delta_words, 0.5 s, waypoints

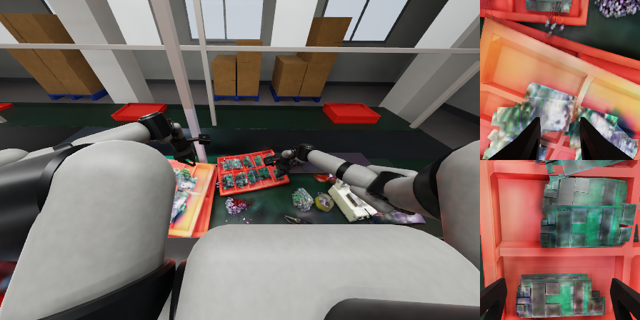R 209 599 496, -23 97 6, -21 -11 97, 76. L -198 419 394, 19 98 5, 27 0 -96, 29. Base. Camera 669, 1 72 70, 100 -1 0

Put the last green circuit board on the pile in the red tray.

R right 48 up 18 near 88 tipnear 3 cw 11 tipright 9 open 1 L right 0 tipaway 0 open 1 B500500500
